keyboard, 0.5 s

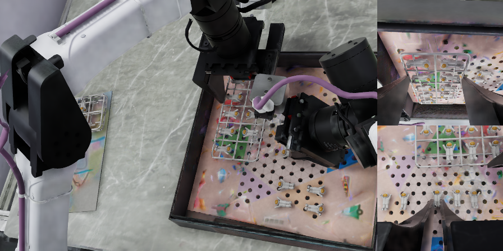R -122 684 306, -82 53 22, 27 1 96, 10. L -188 668 408, -2 100 -1, 97 1 -26, 76. Camera 718, -35 82 45, 92 39 0

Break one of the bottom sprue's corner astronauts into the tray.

R> f1 s1 z15 L> f2 s1 x40
